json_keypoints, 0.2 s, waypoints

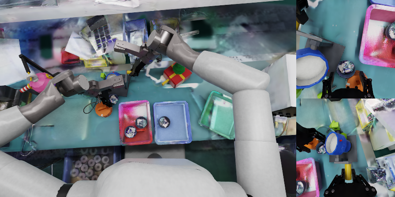R 479 113 118, -8 52 -85, 97 -14 -18, 18. L 361 225 73, 7 -26 -96, -97 -26 0, 69. Camera 138 3 855, 27 4 -96, 1 -100 -4
{"right": {"points": [487.9, 50.7, 220.0, 460.1, 115.8, 121.2, 497.1, 110.3, 114.5]}, "left": {"points": [352.7, 255.9, 188.8, 317.9, 213.6, 73.1, 404.3, 236.7, 73.2]}}

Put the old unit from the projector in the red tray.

{"right": {"points": [487.9, 50.7, 220.0, 468.8, 114.5, 119.6, 488.3, 111.6, 116.1]}, "left": {"points": [352.7, 256.0, 181.8, 317.8, 213.6, 66.0, 404.6, 236.9, 66.2]}}
